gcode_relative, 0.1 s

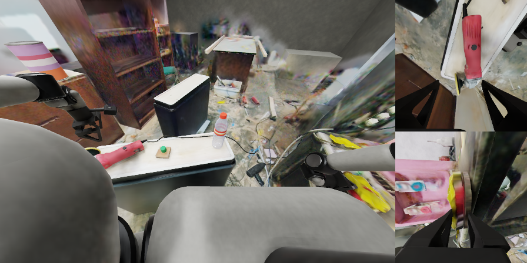R 215 -555 734, -19 -96 -20, 3 19 -98, 30. L 401 493 843, 0 0 -100, -86 -50 0, 87. Base. Camera 63 61 1202, 70 -1 -71, 0 -100 1

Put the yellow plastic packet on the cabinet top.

T1 G91 G1 X-0.7 Y0.1 Z0.9 A0.2 B0.1 C0.1 S15.8
T2 G91 G1 X0.0 Y0.0 Z0.0 A0.0 B0.0 C0.0 S87.5
